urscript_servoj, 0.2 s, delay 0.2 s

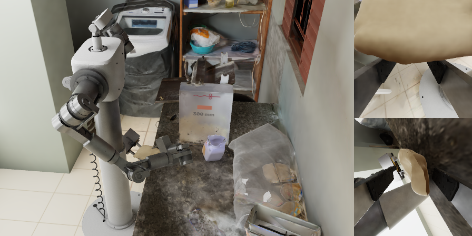R joints 133 -95 -132 -48 73 95 -10, 255 43 47, -54 54 -65, 45 -47 -76, 72. L joints -31 -106 116 -93 -8 -16 59, 145 158 -71, 80 -27 -53, -45 -86 -24, 55. Camera 537 -1562 1411, -8 82 -56, 99 10 0
servoj([2.3136, -1.6608, -2.3091, -0.8461, 1.2689, 1.6603, -0.1699]) # right
rq_move(61) # right
servoj([-0.5324, -1.8539, 2.0230, -1.6251, -0.1446, -0.2874, 1.0337]) # left
rq_move(106) # left

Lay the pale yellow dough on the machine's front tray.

servoj([2.3219, -1.6603, -2.3072, -0.8445, 1.2772, 1.6736, -0.1655]) # right
rq_move(58) # right
servoj([-0.4557, -1.7829, 2.0676, -1.8686, -0.1455, -0.0359, 0.9753]) # left
rq_move(105) # left
